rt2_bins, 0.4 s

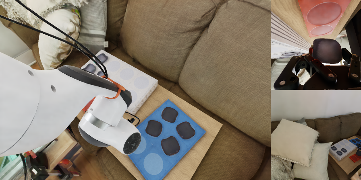R 277 -147 284, -4 84 -54, -98 6 17, 73. Camera 278 -518 880, 30 42 -86, 70 -71 -11

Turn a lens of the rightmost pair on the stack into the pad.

0 128 128 120 128 112 136 156
